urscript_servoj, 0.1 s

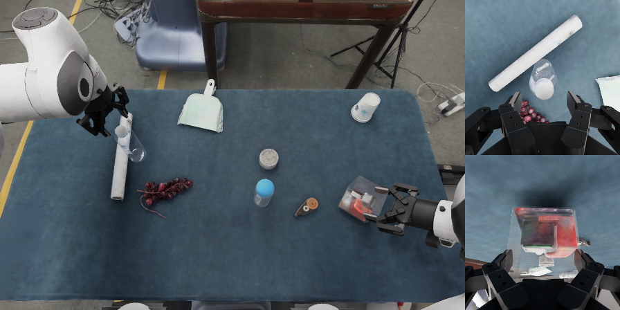R joints 1 16 -49 -150 68 113 -27, 329 -404 87, 41 65 -65, -85 53 0, 79. L joints -1 0 7 -132 0 132 -96, 509 306 221, 0 0 -100, 84 -54 0, 60. Camera 123 -17 865, 41 1 -91, 1 -100 -1
servoj([0.0208, 0.2773, -0.8569, -2.6116, 1.1895, 1.9674, -0.4762]) # right
rq_move(18) # right
servoj([-0.0193, -0.0049, 0.1290, -2.2988, 0.0034, 2.2966, -1.6765]) # left
rq_move(75) # left

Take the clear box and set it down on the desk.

servoj([-0.0128, 0.3331, -0.8459, -2.5900, 1.2128, 1.9331, -0.5196]) # right
rq_move(137) # right
